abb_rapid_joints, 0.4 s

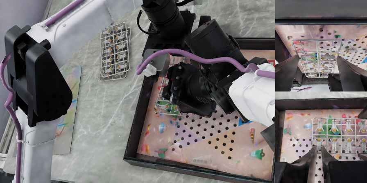R joints 41 104 57 2 -39 -31, 263 45 67, 0 83 -56, 100 -2 -2, 10. L joints -31 138 122 -76 1 -27, 359 69 52, -3 0 -100, -7 -100 0, 76. Camera 2 -200 718, 36 44 -82, 21 -90 -39
T_ROB_R: MoveAbsJ [41.1,104.4,57.5,1.5,-38.7,-30.7], vmax, fine, tool0;
T_ROB_R: g_MoveTo 9.8;
T_ROB_L: MoveAbsJ [-31.0,137.6,122.3,-76.5,0.9,-26.6], vmax, fine, tool0;
T_ROB_L: g_MoveTo 76.5;

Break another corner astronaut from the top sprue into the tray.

T_ROB_R: MoveAbsJ [35.8,99.4,56.7,-3.8,-42.5,-35.0], vmax, fine, tool0;
T_ROB_R: g_MoveTo 0.0;
T_ROB_L: MoveAbsJ [-31.1,136.8,120.8,-75.3,0.0,-26.8], vmax, fine, tool0;
T_ROB_L: g_MoveTo 36.1;
